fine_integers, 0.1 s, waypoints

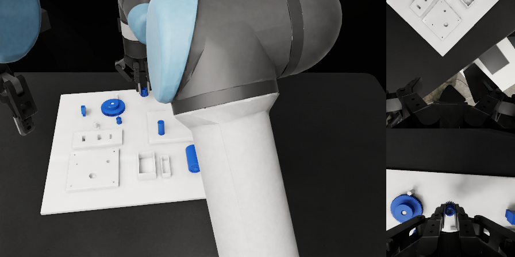R 689 79 62, -1 0 -100, 13 -99 0, 14. L 330 251 295, -1 2 -100, -68 -73 -1, 85. Camera -119 4 697, 71 -5 -70, -6 -100 1
68920,7940,6164,-31344,-2023,108,1438,33020,25147,29493,-29081,11513,197,8492

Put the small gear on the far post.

69030,7973,6549,-31331,-2132,51,8,33018,25146,29489,-29082,11513,198,8493
